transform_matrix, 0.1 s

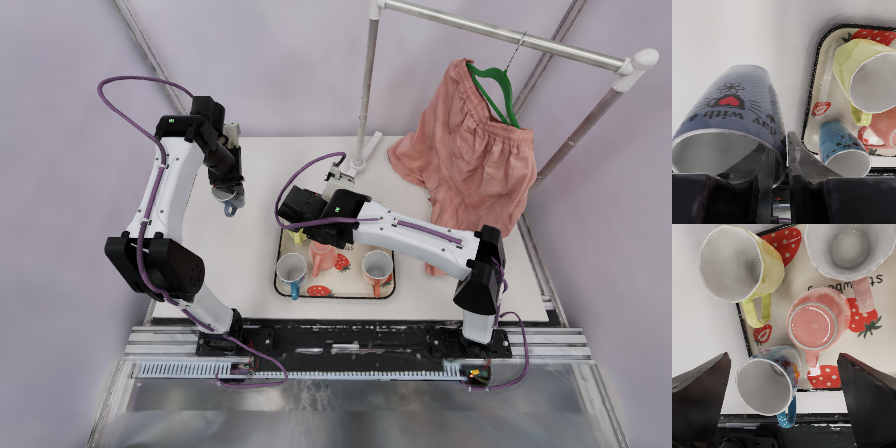R 241 82 206, 63 11 -77, -22 -93 -30, 82. L 338 287 239, 32 -3 -95, 8 -100 6, 9. Camera -112 16 856, 49 3 -87, 1 -100 -3
right matrix: 0.749 -0.218 0.626 0.241 -0.358 -0.928 0.105 0.082 0.558 -0.303 -0.773 0.206; gripper: 0.082
left matrix: 0.943 0.077 0.323 0.338 0.093 -0.995 -0.034 0.287 0.318 0.063 -0.946 0.239; gripper: 0.009

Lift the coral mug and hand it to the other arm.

right matrix: 0.739 -0.306 0.601 0.242 -0.286 -0.949 -0.132 0.071 0.610 -0.074 -0.789 0.174; gripper: 0.083
left matrix: 0.956 0.095 0.279 0.335 0.086 -0.995 0.046 0.305 0.282 -0.020 -0.959 0.237; gripper: 0.000
